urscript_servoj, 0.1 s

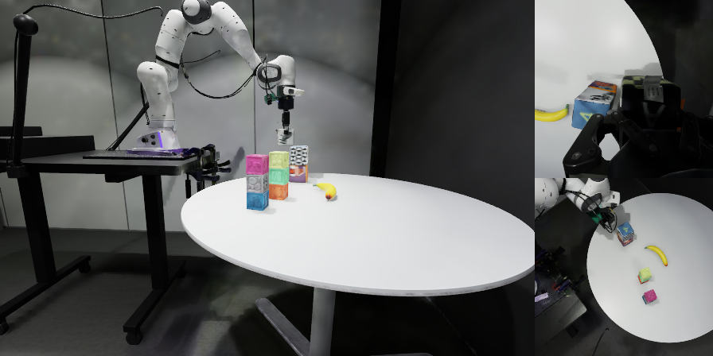R joints 0 25 1 -117 -2 141 1, 596 8 212, 0 -2 -100, -3 100 -2, 67. Camera 582 -1221 245, -6 98 -20, 100 6 0
servoj([0.0033, 0.4292, 0.0176, -2.0476, -0.0389, 2.4613, 0.0217])
rq_move(50)

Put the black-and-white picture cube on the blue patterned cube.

servoj([-0.0764, 0.4572, -0.0195, -1.8782, 0.0186, 2.3164, 0.0162])
rq_move(174)
